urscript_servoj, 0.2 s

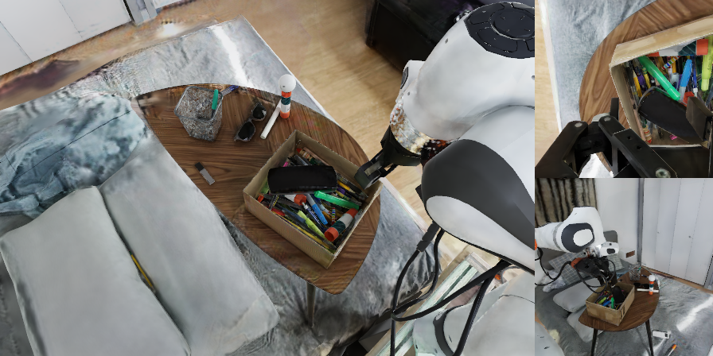R joints -4 -51 5 -146 -1 104 8, 328 0 224, 11 -8 -99, 9 99 -7, 66. Camera 239 341 764, 35 -29 -89, -65 -76 0
servoj([-0.0638, -0.8892, 0.0948, -2.5561, -0.0198, 1.8143, 0.1420])
rq_move(65)

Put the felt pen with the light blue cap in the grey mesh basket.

servoj([-0.0337, -0.8362, 0.1217, -2.5860, 0.0637, 1.9252, 0.1983])
rq_move(181)
